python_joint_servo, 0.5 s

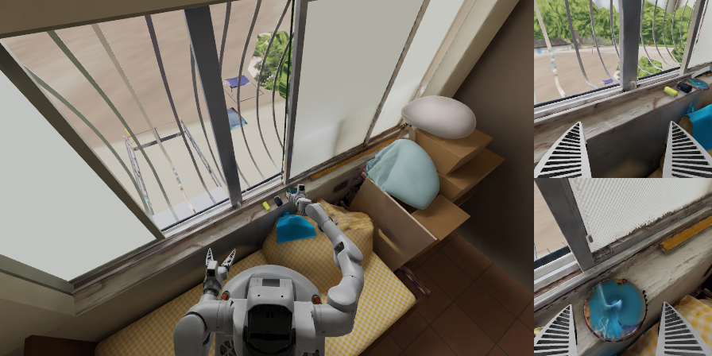R joints 0 -32 -54 -76 87 -34 -43, 781 -157 442, 73 4 -69, -3 -100 -8, 118. L joints 128 -4 -7 -163 -6 18 -5, 336 258 536, 92 1 -38, 1 -100 1, 119. Camera -104 -6 1675, 64 3 -77, 4 -100 -1
right.servo_j([0.005, -0.555, -0.945, -1.324, 1.516, -0.596, -0.743])
right.gripper.move(0.118)
left.servo_j([2.233, -0.061, -0.131, -2.848, -0.098, 0.309, -0.085])
left.gripper.move(0.119)

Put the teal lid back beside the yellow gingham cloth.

right.servo_j([0.010, -0.540, -0.951, -1.303, 1.499, -0.573, -0.723])
right.gripper.move(0.120)
